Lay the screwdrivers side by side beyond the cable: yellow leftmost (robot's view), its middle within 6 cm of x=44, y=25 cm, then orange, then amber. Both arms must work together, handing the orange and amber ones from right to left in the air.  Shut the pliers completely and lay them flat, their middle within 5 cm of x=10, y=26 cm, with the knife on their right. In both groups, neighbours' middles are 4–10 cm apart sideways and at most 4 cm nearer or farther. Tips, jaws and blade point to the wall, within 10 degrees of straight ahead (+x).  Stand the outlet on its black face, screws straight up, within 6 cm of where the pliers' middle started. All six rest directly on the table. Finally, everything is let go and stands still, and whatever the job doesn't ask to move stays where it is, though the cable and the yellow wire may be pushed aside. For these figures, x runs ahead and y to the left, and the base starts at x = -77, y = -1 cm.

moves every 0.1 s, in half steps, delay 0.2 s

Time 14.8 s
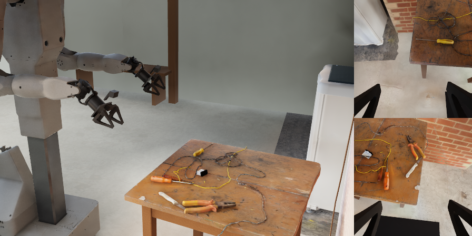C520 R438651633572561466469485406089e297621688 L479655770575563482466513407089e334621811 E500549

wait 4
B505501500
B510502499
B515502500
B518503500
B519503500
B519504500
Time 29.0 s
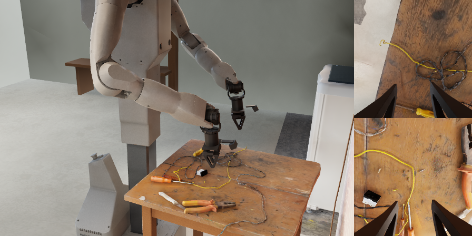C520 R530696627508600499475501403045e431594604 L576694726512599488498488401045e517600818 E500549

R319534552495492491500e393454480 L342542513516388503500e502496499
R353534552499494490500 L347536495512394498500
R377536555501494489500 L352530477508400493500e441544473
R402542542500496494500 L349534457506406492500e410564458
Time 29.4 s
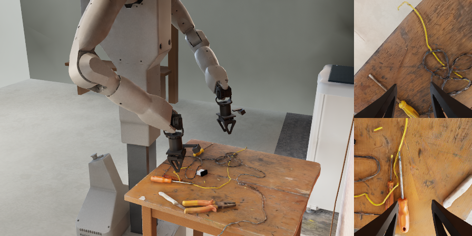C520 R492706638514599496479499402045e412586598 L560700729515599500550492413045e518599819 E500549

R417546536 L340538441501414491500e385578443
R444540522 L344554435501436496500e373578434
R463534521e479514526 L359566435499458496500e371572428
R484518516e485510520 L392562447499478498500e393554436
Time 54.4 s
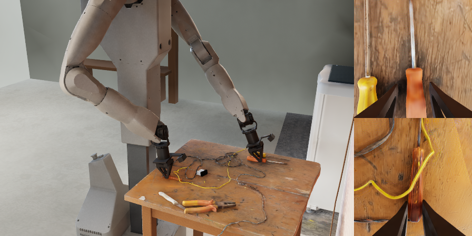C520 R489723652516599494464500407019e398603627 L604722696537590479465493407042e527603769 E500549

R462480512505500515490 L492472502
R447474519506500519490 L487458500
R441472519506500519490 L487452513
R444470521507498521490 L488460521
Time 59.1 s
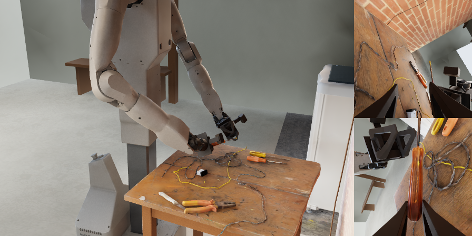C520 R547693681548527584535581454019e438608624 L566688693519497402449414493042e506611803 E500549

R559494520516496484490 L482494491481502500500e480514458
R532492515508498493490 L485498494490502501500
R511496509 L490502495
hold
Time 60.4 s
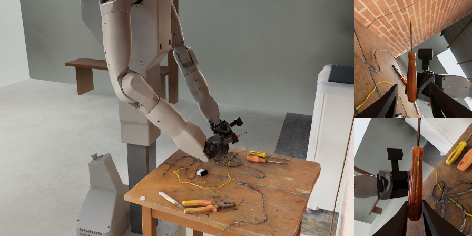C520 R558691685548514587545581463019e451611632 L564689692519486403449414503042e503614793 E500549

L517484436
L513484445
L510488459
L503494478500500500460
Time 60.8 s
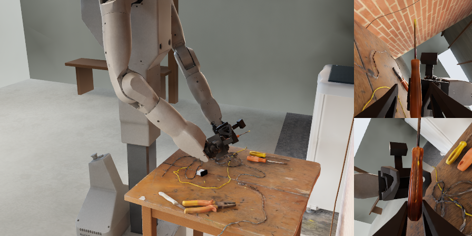C520 R558691685548514587545581463019e451611632 L566686680518484403449414505042e505614787 E500549

L503498495503500501460
L501502504503500501472
L501500504500500500486
L501500504500500500487
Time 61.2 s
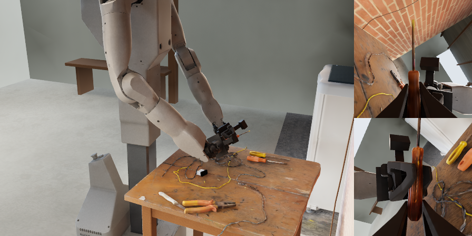C520 R558691685548513587545581463019e451611632 L567685678518485403449414504014e505614784 E500549

L501500502500500500487
R500498500500500500524
R500498500500500500524
R500498500500500500520
L499496498
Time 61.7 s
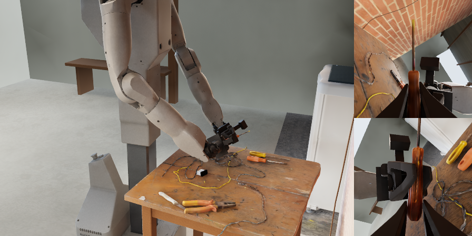C520 R558691685548514587545581463038e451611632 L567686678518485403450414504014e505614784 E500549

L499494498
L499496498
hold
R489494480 L499502521504498499490
R479490461 L495506544506498500490
R463496426492500503500 L509518539523496501490
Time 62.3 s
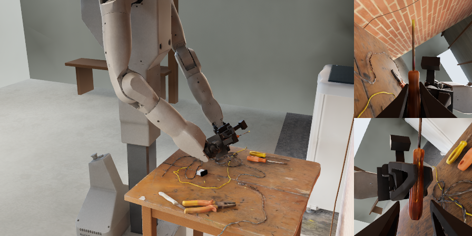C520 R557691684548514587545581463041e450611630 L567686679518485403450414504014e505614787 E500549

R455498401485500507500 L521528520538492500490
R459508387469500514500 L531518505544492500490
R466516385456502521500 L537508492546494500490
R469514392454500521540 L540504487546494498490e513486525
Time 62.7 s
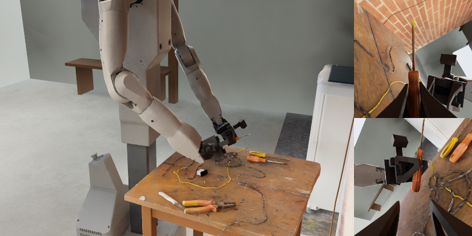C520 R550692669546525585540579454041e443606621 L570693686524511404451415479014e506612796 E500549

R471512398456498519540e464460442 L542504488546492498490e512490511
R473512397454498519534e470462453 L539510489544490500490
R474512403456500519515 L527514485544494500490
R467514408456498521506 L534514487548494499490
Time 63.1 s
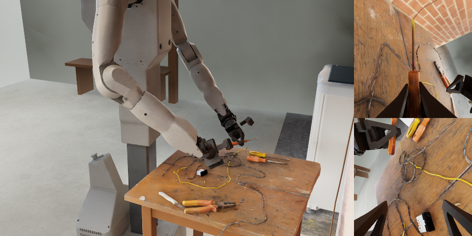C520 R545696647541558571529565430083e436598608 L578697683530543414453428448014e509610800 E500549

R469514401454498521500 L543508484546492500490
R473512397454500521500 L548502480546492498490
R481506397454500519500 L542500474544494498490
R480508401454498519500 L536506474544494500490
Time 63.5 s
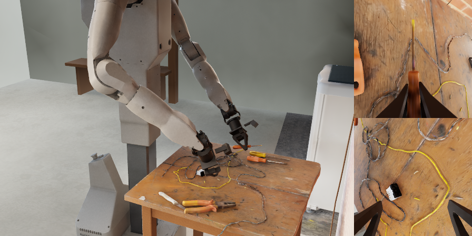C520 R537701629528583548521544413088e434593601 L586703685534571438458453422014e514609795 E500549

R480508401456498519500 L537512477546492500490e516500408
R475518399458500518500 L544524479546492500490e514498390
R475526392459500518500 L545532470542492501490
R476538403471500514500 L545542470525496500490
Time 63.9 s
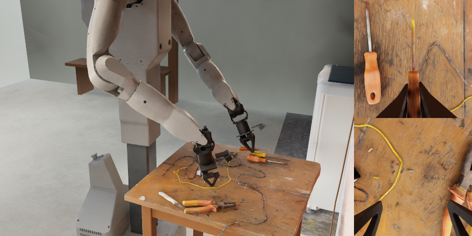C520 R531705606514598516518514403088e435589598 L594709683537588471463485408014e520608777 E500549

R493522446487500504500 L534526474508498499490
R496526457494500502500 L530530484502498499490
R502518480 L524526496
R499520477 L520532508
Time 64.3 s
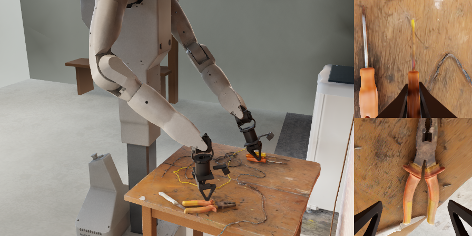C520 R527710593509599505517504402088e438589598 L599715677536590476463490407014e522605760 E500549

R499522479 L516524492
R503514484 L515520495
R504504499 L506510485
R507498508e508492493 L503500484
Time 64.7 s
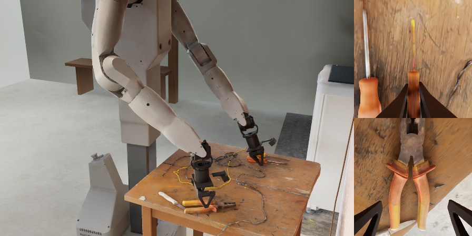C520 R525715587508600503516502401088e440590599 L603723681537591480465493407014e522603749 E500549

R507498508e508490493 L503496489
R509492501 L503494495
R509490497 L504494499
R501496497 L503496503
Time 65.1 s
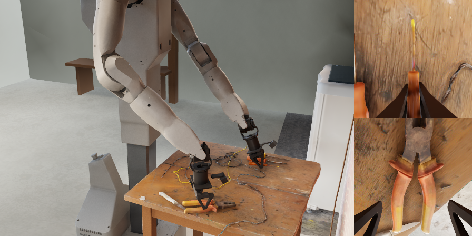C520 R526716589508600506517504402088e441590598 L602723677536591478464492407014e522601745 E500549

L503498503
hold
hold
R504496499
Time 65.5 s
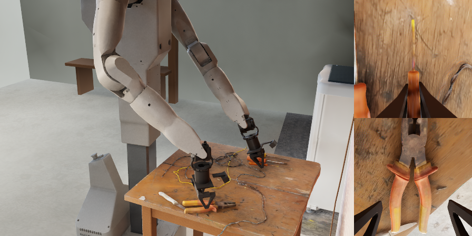C520 R526715589508600505517504402088e441590598 L602723678537591478464492407014e522601745 E500549

hold
hold
hold
hold
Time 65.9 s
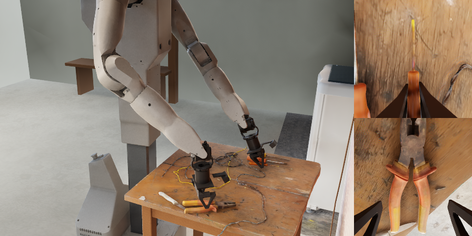C520 R527715589508600505517504402088e441590598 L602723678537590478464492407014e522601745 E500549

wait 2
R494510508498506501500
R488520515498510501500
R485528518501508502500
R484534522
R490530516
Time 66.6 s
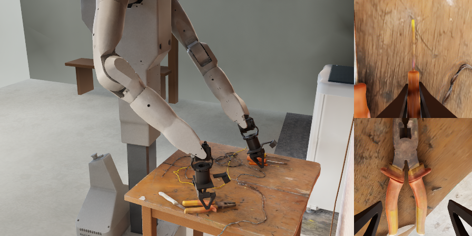C520 R527717588509600503512502401088e441591600 L602723678537590478464492407014e522601745 E500549

R499522511
R501512508502500499460 L500498500502500499519
R500504506500500500460 L500498500502500499519
R500500506500500500460 L503498501500500500516
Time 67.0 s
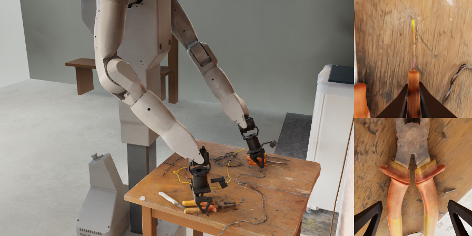C520 R525722590508600503511502401075e442593602 L603723678537590478464492407016e522601745 E500549

R499500504500500500460 L500498500
R499500503500500500460 L500498500
R501500504500500500460
R501500504
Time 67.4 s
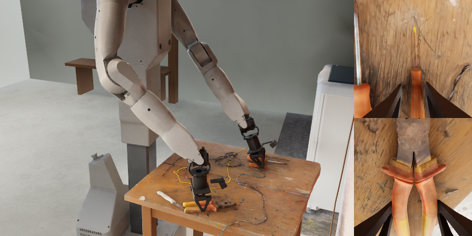C520 R525722590508600503511502401056e442593602 L603723679537590479464493407031e523602746 E500549

R499484503 L496484501
R499470504 L494472502
R501452504 L488460502
R499440485e479460461 L487458519
R503440476e482458459 L485464524
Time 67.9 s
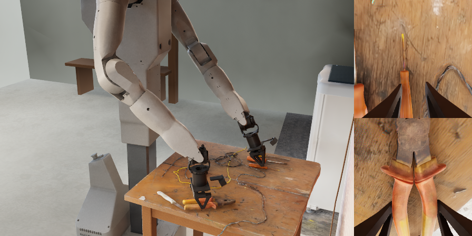C520 R524718595507600504512504401056e439591600 L602715676538590478463493407031e523604755 E500549

R504444475 L486468515
R509462482 L490482509
R506480494 L495494504
R503492497 L494502500
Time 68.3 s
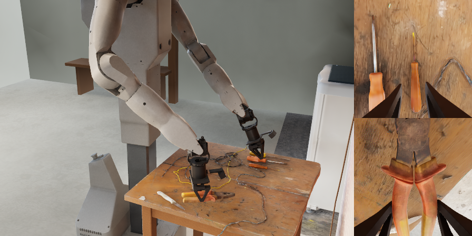C520 R524710591508600503512502401056e437587596 L602710680538590479464494407031e523606764 E500549

R504494499 L494502500
R504494499 L494500500
R503494497 L495500497
R503494497 L496500499
R503494497
R504494499
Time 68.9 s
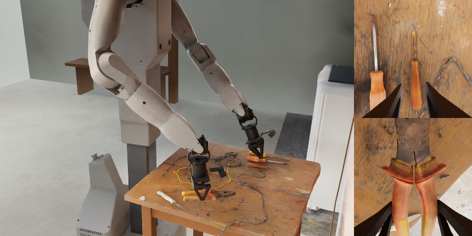C520 R524710591508600503512502401056e436586595 L601711680538590479464494407031e523606765 E500549

R503494497
R501496497
R501496497
hold
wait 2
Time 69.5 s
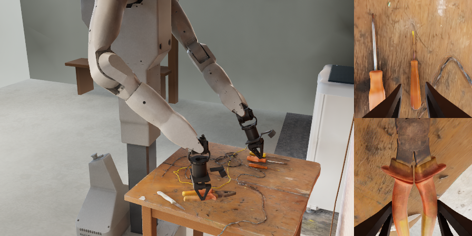C520 R524710591508600503512502401057e436587595 L601711680538590479464493407031e523606767 E500549

R505494522501502504490 L504490520
R511492545501504508490 L508482537502500499500
R520488580499506511490 L513470563501498497500
R526490611500508513490 L521466596505496496500
R529490644503508516490 L523462619508496497500
R529492657504508520490e588486498 L521458621506498498500
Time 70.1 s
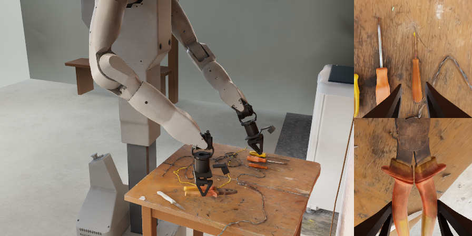C520 R527706599501600500505500400057e439588597 L602704687539590479464494407031e523606776 E500549

R535480651501510521490e614472489 L523452619504498499500
R555462640495512523490e631472501 L524452618506498498500e484488598
R569454656494514521490e632488522 L523456606506498498500e481488582
R567456684497514522490e626510549 L510468594506498498500
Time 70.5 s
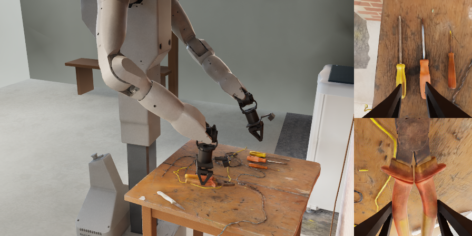C520 R528707621490599503500503400057e449590600 L607695710539590483466497406031e523604796 E500549

R553466712502512520490e609526567 L499480566
R539474719505510515490e590534575 L502482550
R526486704506510504490e566534571 L504486524
R514496676505508496490 L503492509
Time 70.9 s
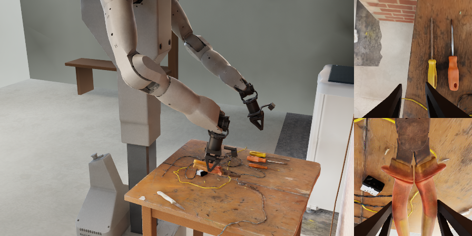C520 R537702648480598502488500401057e464591606 L609690725540591487467500405031e521602808 E500549

R496506647503508491490
R484514631503510489490
R476516634504510486490e507526546
R471518644504508486490e508526552
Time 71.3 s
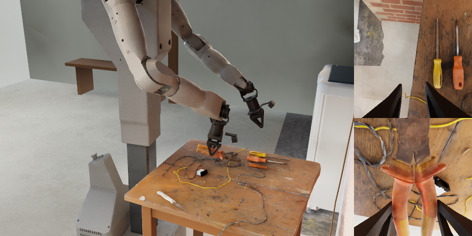C520 R540702678488599506480504402057e471598617 L609689728541590487468501405031e520601811 E500549

R480510652506506485490
R492504656509508482490
R489506653509510482490
R479512654507510483490
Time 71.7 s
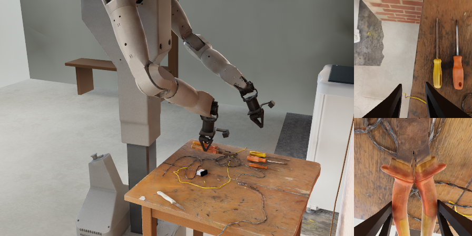C520 R537706706501600508472508404057e470605630 L609689727541590487468500405031e520601811 E500549

R474520652506508485490
R476522651505506488490e503530600
R486536624498502494490e518522608
R500548597491500499490
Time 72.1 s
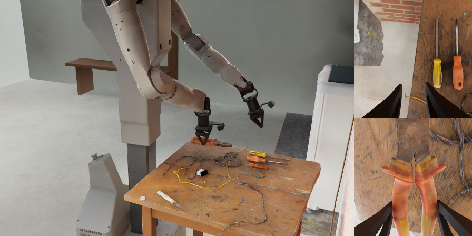C520 R533710728510599509466512407057e471610644 L609689727541590487468500405031e520601811 E500549

R512542563492500501490
R509532541494500500490
R499520530
R495518518
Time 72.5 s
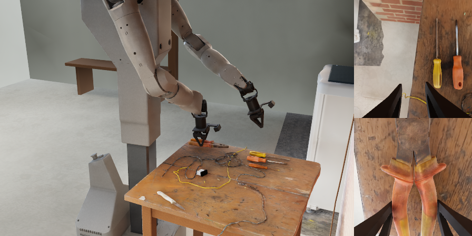C520 R534719740510599503466506406057e473613659 L609689727541590487468500405031e520601811 E500549

R496510514
R494502515
R494498519
R493498517
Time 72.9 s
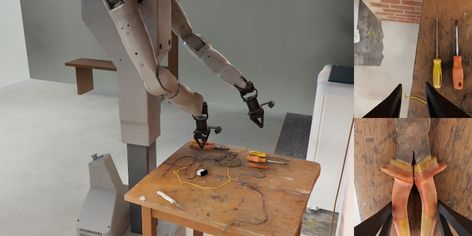C520 R535722739510599501466505406057e474613663 L609689727541590487468500405031e520601811 E500549

R493498517
R493498517
R496498514
R495498510
R496498506
hold
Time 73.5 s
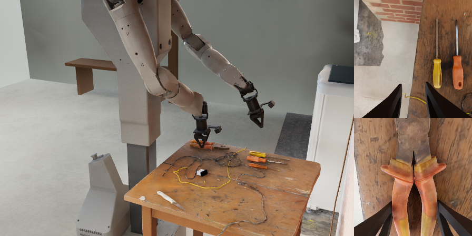C520 R535722741511599502466506406057e474613664 L609689727541590487468500405031e520601811 E500549

hold
R498498501500500500517
R498498501500500500517
R498498501500500500515
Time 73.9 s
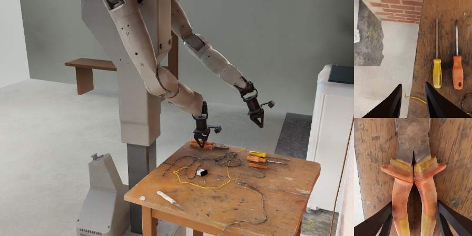C520 R535722741511599502466506406063e474613664 L609689727541590487468500405031e520601811 E500549

hold
R503500495
R501500496
hold
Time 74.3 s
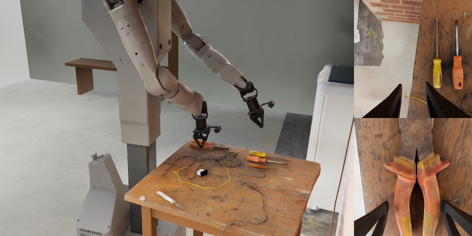C520 R534721742511599504467507406071e473613662 L609689727541590487468500405031e520601811 E500549

R501474496504500499500
R501450496508500498500
R489444459508504498500
R480452418504508501500
R468476369497514503500
R457496343491518505500
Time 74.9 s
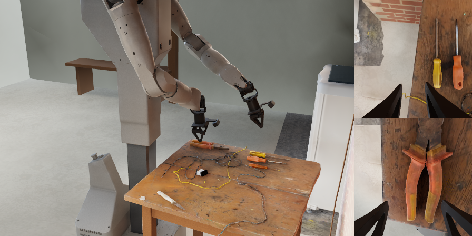C520 R532710742513598512466516407072e470612652 L609689727541590487468500405031e520601811 E500549

R451502343491518505468
R445500350494518506468
R442498355494518506481
R443498352494518506500
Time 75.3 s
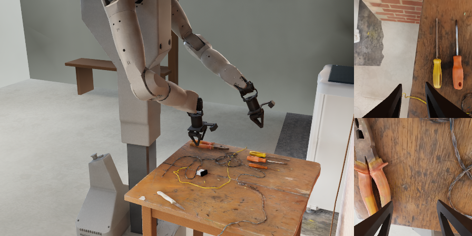C520 R526709715512599507455512411040e461609632 L609689727541590487468500405031e520601811 E500549

R447496351494516506500
R448496353493516504500
R449496357495518504500
R447496362496518506500
